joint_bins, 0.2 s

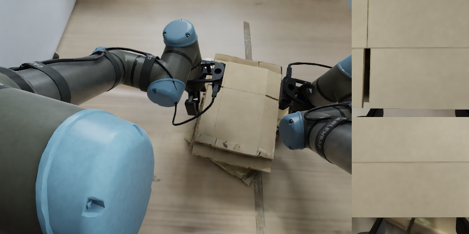R joints -72 -102 -126 -36 102 -65, 473 -236 50, 3 25 -97, 99 -13 0, 87. L joints -100 -112 -111 -45 77 86, 509 16 50, -3 -24 -97, -99 12 0, 88. Camera 91 37 796, 43 6 -90, 12 -99 -1

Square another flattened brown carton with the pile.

129 129 127 128 128 131 255 129 128 128 128 128 131 255
